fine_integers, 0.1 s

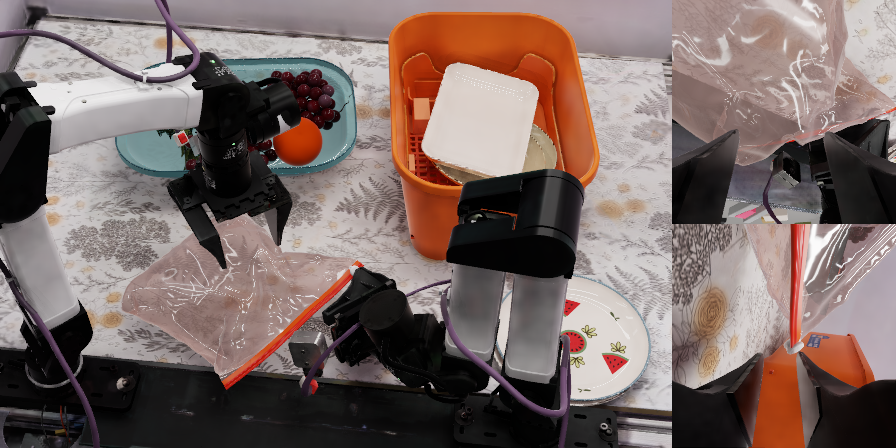R 168 -66 58, 72 61 -33, 23 23 94, 30. L 157 80 132, 6 0 -100, 59 -81 3, 70. Camera -694 -139 1145, 66 8 -74, 12 -99 0
16778,-6577,5797,9034,20264,14220,2996,15711,7979,13245,29699,9618,845,7040

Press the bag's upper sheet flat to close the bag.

17566,-6078,6338,8902,20120,14703,3011,15475,9194,11666,30096,10167,916,7041
